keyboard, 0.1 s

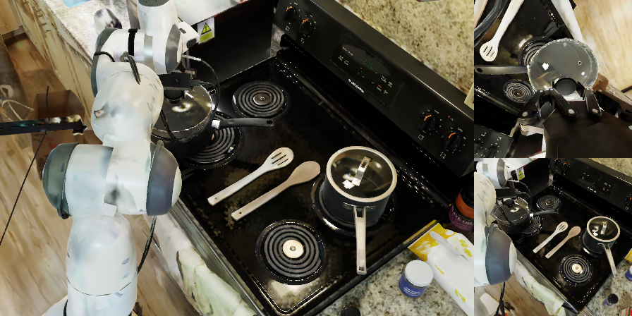R -175 992 1009, 1 99 15, -100 0 10, 55. Camera 1181, 0 78 62, 100 0 0

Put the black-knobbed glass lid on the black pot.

> x40
